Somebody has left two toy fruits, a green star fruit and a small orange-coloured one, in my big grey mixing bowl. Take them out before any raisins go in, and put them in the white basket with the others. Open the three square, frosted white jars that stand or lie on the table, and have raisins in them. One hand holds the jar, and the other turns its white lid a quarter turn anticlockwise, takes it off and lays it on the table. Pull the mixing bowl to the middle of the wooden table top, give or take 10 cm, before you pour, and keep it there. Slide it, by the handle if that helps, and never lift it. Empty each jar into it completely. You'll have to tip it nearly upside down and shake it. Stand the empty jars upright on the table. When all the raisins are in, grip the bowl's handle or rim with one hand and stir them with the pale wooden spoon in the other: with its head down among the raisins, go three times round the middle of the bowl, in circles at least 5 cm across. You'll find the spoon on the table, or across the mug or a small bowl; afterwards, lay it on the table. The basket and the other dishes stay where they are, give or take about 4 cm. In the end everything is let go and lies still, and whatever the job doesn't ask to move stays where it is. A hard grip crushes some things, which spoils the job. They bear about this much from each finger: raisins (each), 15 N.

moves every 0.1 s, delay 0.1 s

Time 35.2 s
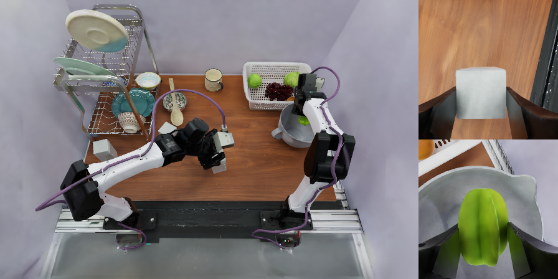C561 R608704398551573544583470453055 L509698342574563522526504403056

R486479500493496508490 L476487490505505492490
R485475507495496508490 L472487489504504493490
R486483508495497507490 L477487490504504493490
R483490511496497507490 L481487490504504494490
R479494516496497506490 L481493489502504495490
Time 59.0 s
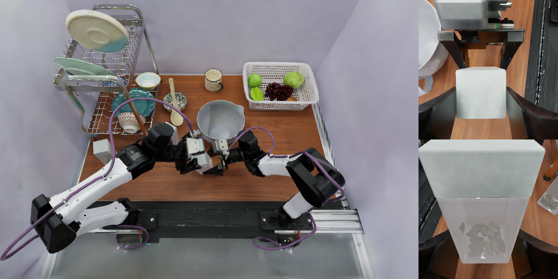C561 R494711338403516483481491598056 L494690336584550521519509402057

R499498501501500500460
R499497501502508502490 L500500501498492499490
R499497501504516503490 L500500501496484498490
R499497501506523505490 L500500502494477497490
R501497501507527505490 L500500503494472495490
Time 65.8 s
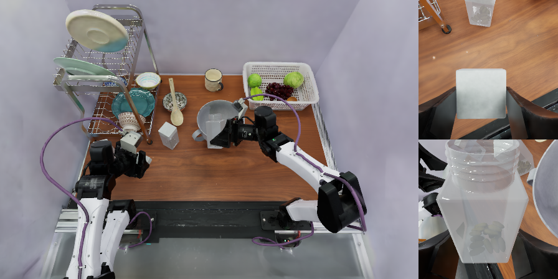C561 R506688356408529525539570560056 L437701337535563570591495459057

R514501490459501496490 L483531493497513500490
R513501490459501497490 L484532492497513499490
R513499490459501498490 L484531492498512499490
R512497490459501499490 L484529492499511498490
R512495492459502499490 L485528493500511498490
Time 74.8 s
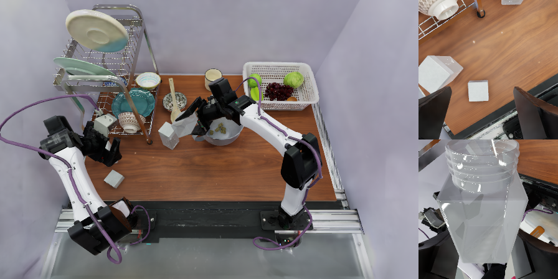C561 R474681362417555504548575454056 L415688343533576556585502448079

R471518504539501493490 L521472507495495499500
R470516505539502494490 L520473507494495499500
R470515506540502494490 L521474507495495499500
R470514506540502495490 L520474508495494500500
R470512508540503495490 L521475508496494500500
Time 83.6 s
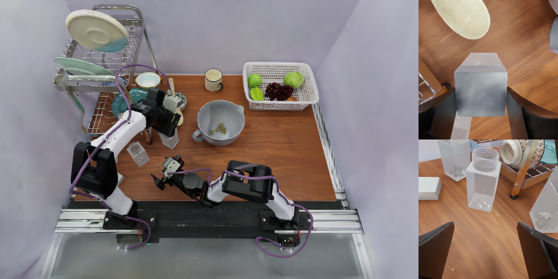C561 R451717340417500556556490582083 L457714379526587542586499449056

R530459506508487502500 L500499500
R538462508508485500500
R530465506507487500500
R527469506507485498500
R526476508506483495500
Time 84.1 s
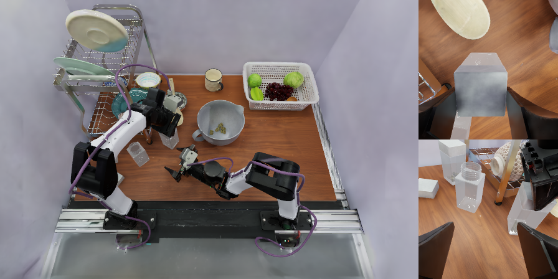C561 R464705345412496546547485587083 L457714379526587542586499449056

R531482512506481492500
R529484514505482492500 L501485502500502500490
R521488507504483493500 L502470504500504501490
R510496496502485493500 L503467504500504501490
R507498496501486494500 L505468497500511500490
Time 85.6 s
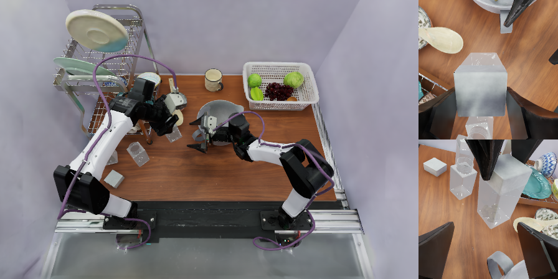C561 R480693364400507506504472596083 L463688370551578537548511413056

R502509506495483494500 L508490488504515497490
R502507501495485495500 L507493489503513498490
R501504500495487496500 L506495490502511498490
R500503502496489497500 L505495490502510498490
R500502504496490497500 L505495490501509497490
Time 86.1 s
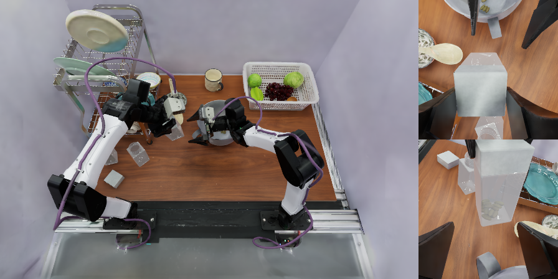C561 R479696369401512490487475596083 L464683367558573535533518407056

R501503505496491497500 L504496490501508497490
R501502505496491497500 L504497490500508497490
R502501503496492498500 L504499491499507498490
R503501500496494499500 L504503493498506498490
R504500498496496499500 L504504494497504499490
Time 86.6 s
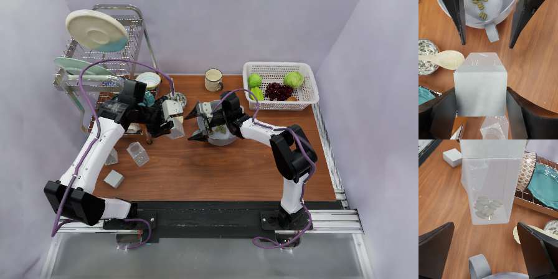C561 R477697371403514481478476595083 L465680365562570534527522406056

R504499498497497499500 L503504496497503499490
R504497499497498499500 L503505495497502499490
R504496499498498500500 L503505496497502499490
R504496500 L503504496497501499490
R503496500 L502505497497501499490
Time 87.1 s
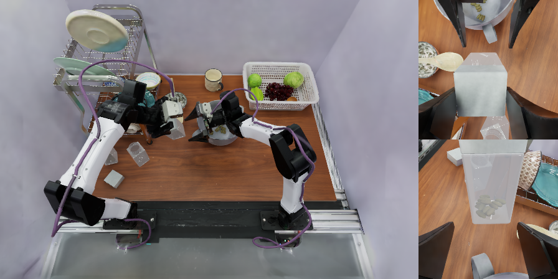C561 R478698371403515479476478595083 L465680364564570533525522406056

R502496500 L501505498
R501498499 L501504499
L500504500
L500503501
L500503501
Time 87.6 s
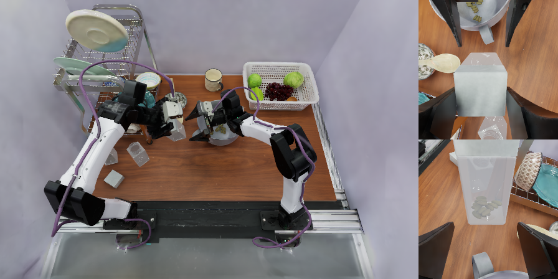C561 R479697371404514478475479595083 L466680363565570531524520405056

L500502501
L500502501
hold
hold
hold
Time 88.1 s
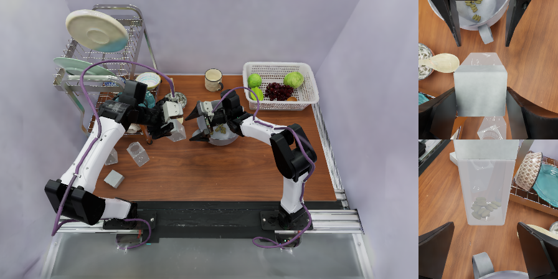C561 R479697371404514477475479595083 L466681363564570531524519405056

hold
R485502497
R471503494
R468504494
R467504496
R472503499
R476501503500503500500
R478501504500504501500
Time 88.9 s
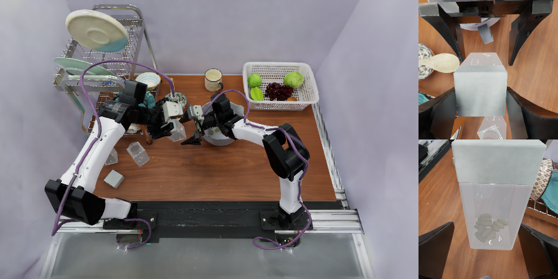C561 R470699367404514475472480594083 L466681364564570531524519405056

R484501504500503500500
R488501502
R492499503
R494499503
R494500503
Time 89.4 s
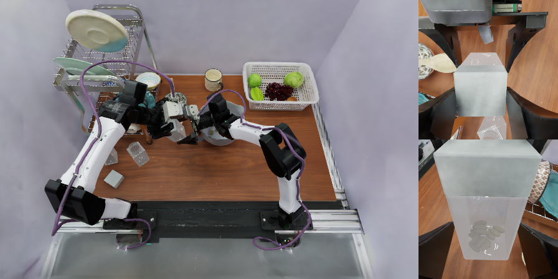C561 R466699368404514476474479594083 L466681363564570530524519405056

R495501502
R496501501
R498500500
hold
hold
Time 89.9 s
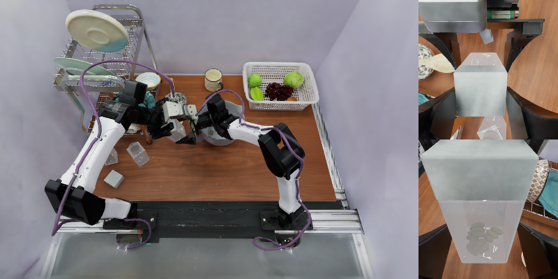C561 R465699368404515478475480595083 L466681363564570530524519405057

R500499500500500501460
R500499500500500501460
R500500500500500500460
R500500500500500500460
R501501500500500500460
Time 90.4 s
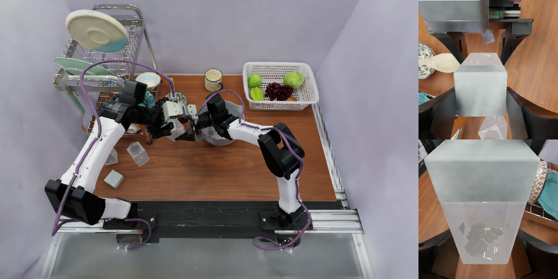C561 R465699368404514478475480595056 L466681364564570531524520405057

R501500500500500500460
R500500501501508502490 L500500500498492498490
R500500501503516504490 L500500500496485496490
R500499501504523507490 L500500501495477494490
R501493504506528508490 L499493503496472493490
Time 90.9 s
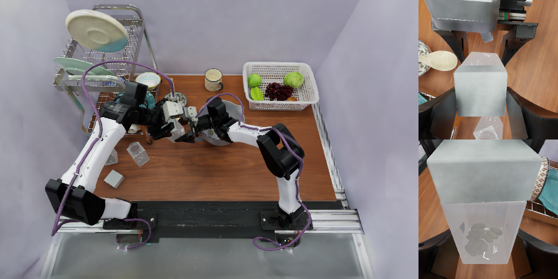C561 R465702367402513483480481596056 L465683363563571531530515406057

R501485509509530510490 L498486506499469492490
R502482512510531510490 L499483509500468491490
R503484512510532510490 L499485509500468491490
R505485511509532510490 L500486510499468491490
R506485511509532510490 L501486509500469491490
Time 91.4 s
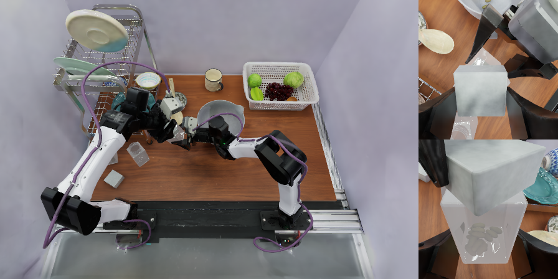C561 R464702367401506514513474596056 L464684363554571545560505420057

R507485511508532509490 L502486509500469490490
R508485510508530509490 L503485509501471490490
R508485509508528508490 L503486508501473491490
R509487508507521507490 L504486507502481492490
R508489507506513505490 L503487505503488495490
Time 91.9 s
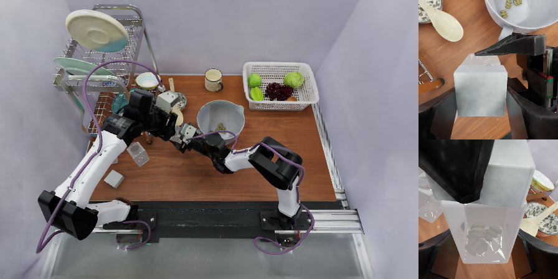C561 R464701369411497546545471585056 L464683364541570558583497444057

R507491505505507503490 L502484502503494496490
R507491504504504502490 L500479500504497498490
R506492502504504502490 L499475498504498498490
R506493502504503502490 L498471497504499499490
R505494501503502501490 L497472496503499499490
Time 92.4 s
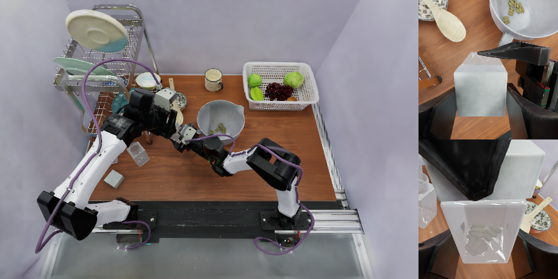C561 R465700370415494552552471580056 L464681365540569560586494450057

R503496500 L496475496503499500490
R502497500 L495479497503498501490
R501497499 L496480497503499501490
R500497499 L495480497503498501490
R499497499 L495480498503498500490
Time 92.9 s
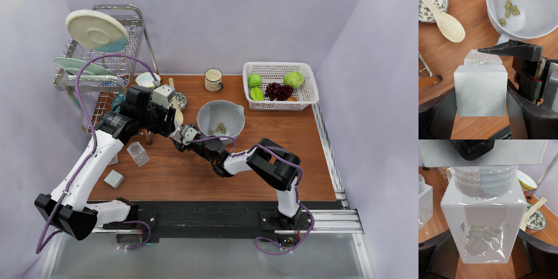C561 R466699370416492554553469579056 L464676363541569560586493449056

R499497499 L496484499503498500490
R499497499 L496487500503498501490
R499497499 L497488500503499501490
R499497499 L497487501504499500490
R499497499 L497487502504499500490
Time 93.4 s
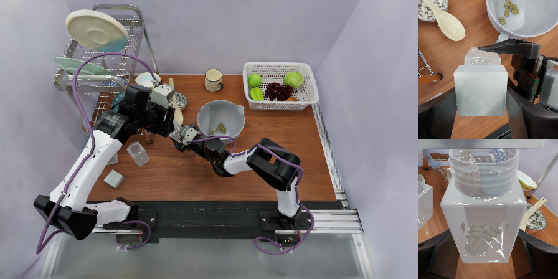C561 R466699370416492554553469579056 L463674362540569560586493449056

R499498499 L498488502504499500490
L499491501503499500490
R500502500 L498495500
R500503500 L498498500
hold
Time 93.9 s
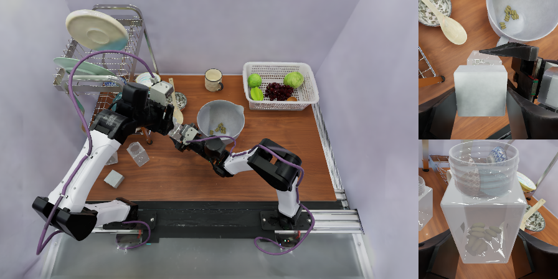C561 R466698370416492554553469579056 L463671363541567562586494450056

hold
hold
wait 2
R501503492492499502490 L494498496500492498490
R502506485484498503490 L487495493500484496490
R504507479477497504490 L481495489499477495490
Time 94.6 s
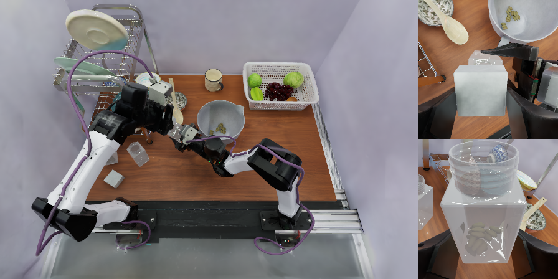C561 R466699370416493554553471580056 L462670363539566564588494452056

R505508477473497505490 L478497486498474494490
R506510478470497505490 L477506486496472494490
R508515480468497504490 L475513488494470494490
R509517482467496503490 L474518488493469495490
R510516483466496502490 L473519489494469495490
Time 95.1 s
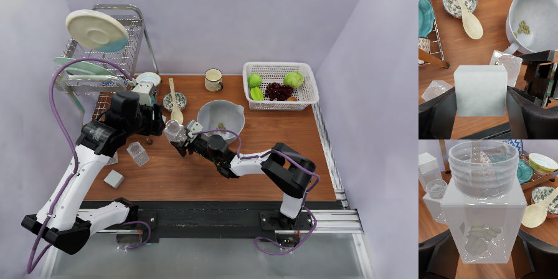C561 R468697363414502551551498586056 L455666358524562575597487480056

R512513486466496502490 L472521488494469495490
R515512490466497501490 L470521488495469496490
R516509493466498501490 L470522488495468496490
R515507493466497501490 L470524488495468497490
R514502494467497502490 L469526488494468498490
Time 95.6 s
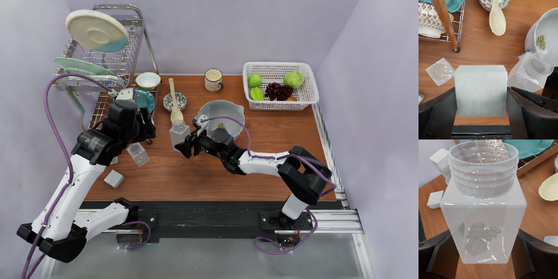C561 R473698359412517545548530582056 L445669353502564577597480514056

R514496497467497503490 L468528487494468498490
R514490499468498503490 L466528487495468499490
R515487500468498503490 L465529486495468499490
R516486500468498502490 L464529485495468499490
R517487500467498502490 L463529485495467500490
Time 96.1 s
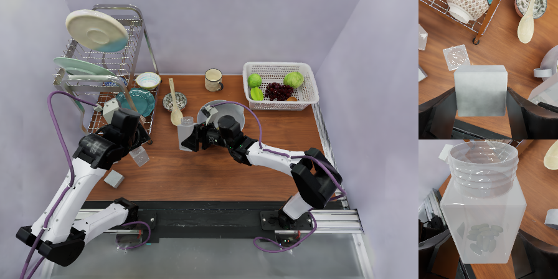C561 R480696359411529536547559566056 L436676349480568571585476546056

R518488501467498501490 L461530485495466500490
R518487501467498501490 L461530484495467501490
R519486502467498501490 L460531483495467501490
R519486503466499500490 L461530482496468501490
R519489503465499500490 L461530481496468501490
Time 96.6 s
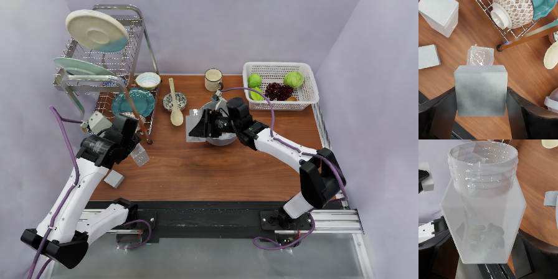C561 R487688363411537526545579542056 L425684345460571557562475575056

R519493504464499499490 L462530481496468501490
R519498505463500499490 L462530480495468501490
R520500505462500499490 L462531480495469501490
R519498505462501499490 L462531479494469501490
R518495505462501500490 L463532479494470501490
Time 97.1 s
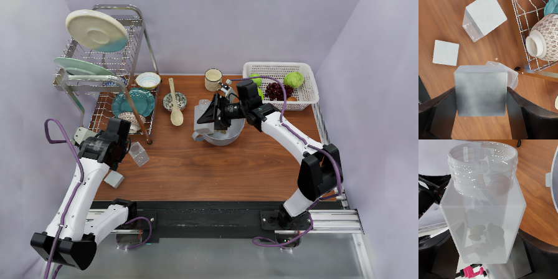C561 R495680368411543516545588512056 L413692340445574538528474592056

R517494505462501501490 L464532479494471500490
R517495505462501502490 L465532479494471500490
R517496505462502502490 L466531481495471499490
R516495506461502502490 L469531483496472498490
R515494506461502503490 L470532483496473496490
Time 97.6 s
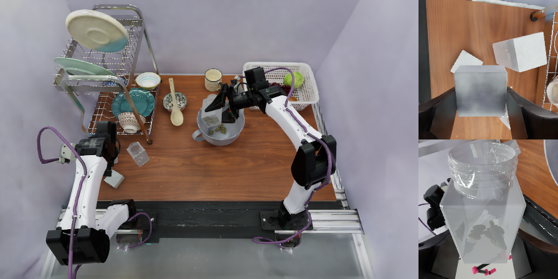C561 R502675374411546505544588479056 L400702333438577513492477597056

R514493506461503504490 L472533483496473495490
R513495505461503505490 L475534484496474493490
R512495505461503505490 L478536485496474492490
R510494507461503506490 L481537485496474491490
R509494508461504507490 L483538485496474491490
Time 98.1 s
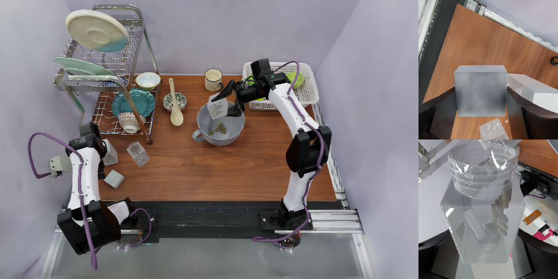C561 R506671379410543495539577449056 L388711328442581489457481588056

R508494507460504508490 L486539485496474490490
R508494508460504509490 L489540485495474489490
R506493510461504510490 L493542486495474488490
R506493511461504510490 L497543487494474487490
R505494512461504510490 L501539490495478489490
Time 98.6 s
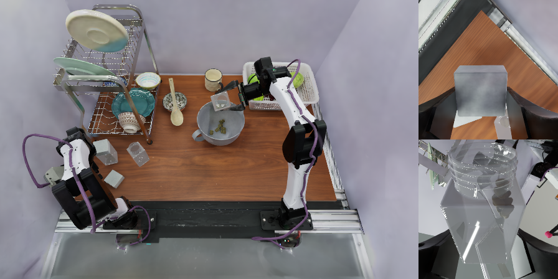C561 R509668382407535488531556424056 L381723325458585470430490570056

R504493513461504511490 L503533492496482492490
R504494514462504511490 L504525495498488495490
R503495515462503511490 L504520494499493497490
R503483512465503508490 L505518492498495497490
R503471509467503506490 L507518489497497496490
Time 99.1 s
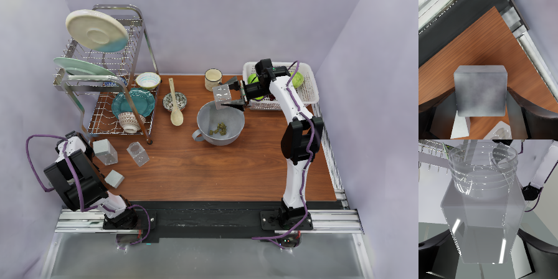C561 R510665386404523483523531408056 L379733326468587464419494558056

R503458505469503503490 L509520486495497496490
R504463502473503503490 L510518485495498495490
R504495503472502502490 L510514485495498495490
R503530505468502501490 L510511486495498495490
R503548505468503499490 L510510485494498495490
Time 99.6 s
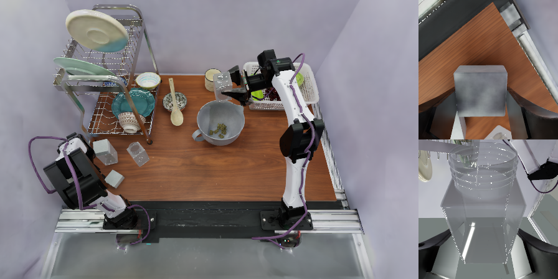C561 R509654387403518483520513403056 L379736326467588465418493557056

R503539504475503500490 L510510484494498495490
R504499502481503501490 L510510484494498495490
R504464501485503502490 L510508486494498496490
R504445499483503502490 L507504490496499497490
R505451497483503502490 L505501493497500498490
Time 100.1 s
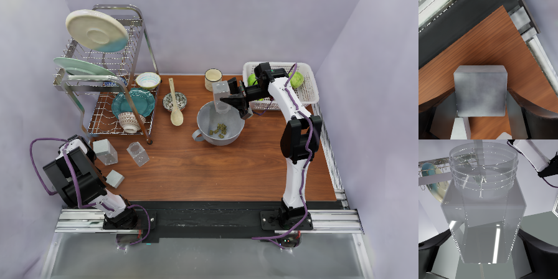C561 R509664389403518481517488402056 L380738324470587462417496556056

R505484496488501502490 L504500495
R504516497493499503490 L503499496
R504537500499498504490 L502499498
R504538501500498505490
R504514501505499505490 L500499500500500500524
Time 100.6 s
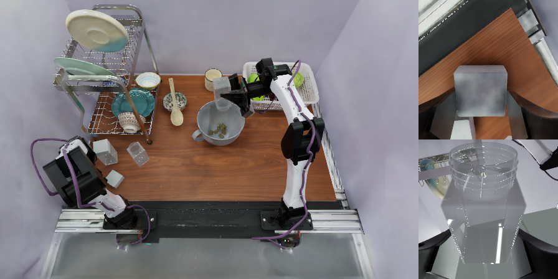C561 R509662387403518481516485402056 L381738322472587460417499556056

R503491502507499506490 L499499501500500500524
R504480502507499506490 L499499501500500500522
R504476501505499506490
R504479500503499505490 L499499502
R504488501498499504490 L499500502
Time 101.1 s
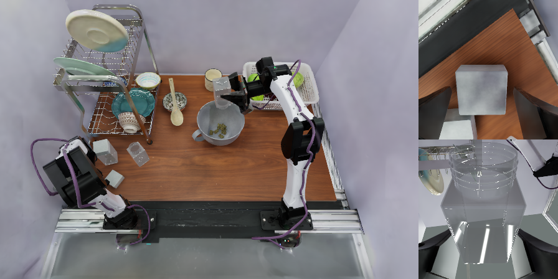C561 R509659388403518483518501402056 L382738322472587459417500556079

R504492501495499504490 L499500502
R503493502495499503490 L499499502
R503497504493499503490 L498499502
R503499505493499503490 L499500502
R503502505492499503490 L499500502
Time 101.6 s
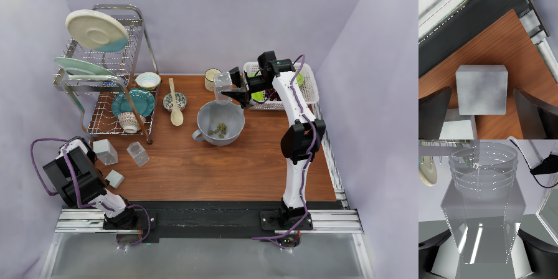C561 R510653387403518483519508402056 L382738322472587459417500556079

R503505505491499503490 L499499502
R503507505491499503490 L499499502
R503508505491500503490 L498499502
R503508506491500503490
R503507505490500503490
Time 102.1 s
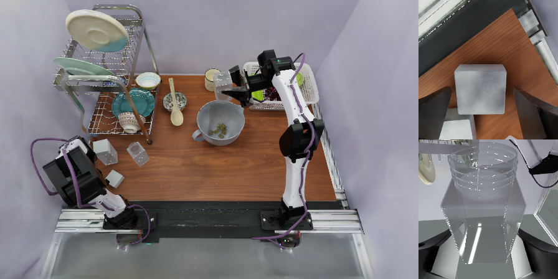C561 R510652387403518482520509402056 L382738322472587459417500556079

R502505505492500503490
R501505504493500502490
R500503502495500501490
R500501500497500500490
hold
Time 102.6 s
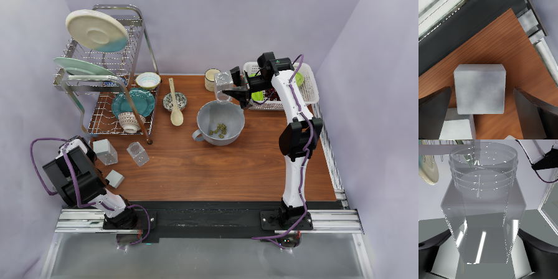C561 R510653388403514481519504402056 L381738322472587459417500556079

hold
hold
hold
R493508498507500497490 L499490501
R486514496515500494490 L498481503
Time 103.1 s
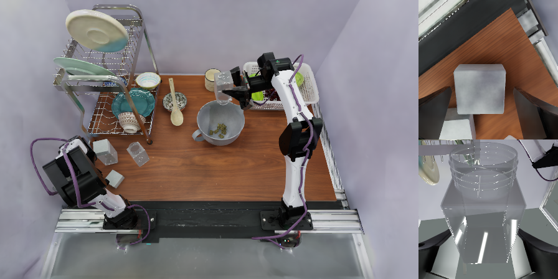C561 R510653388403514481519502402056 L381738323472587459417500556079

R480517493524499491490 L498473503501502501500
R477508490534499489490 L499471501501504502500
R474501487539499489490 L504473497502511504500
R475503488540500488490 L506474496502519506500
R476507491541501488490 L508476495501525508500
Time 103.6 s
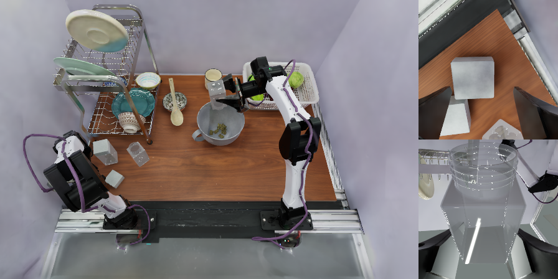C561 R504663386405525482522514403056 L380729325468588464419494558079

R477510496541501488490 L510479493499529509500
R477511497542501488490 L508481493497530509500
R477510499542501488490 L506481496497530510500
R478509499543501488490 L504481499496531510500
R478507500543501489490 L504482500495531509500
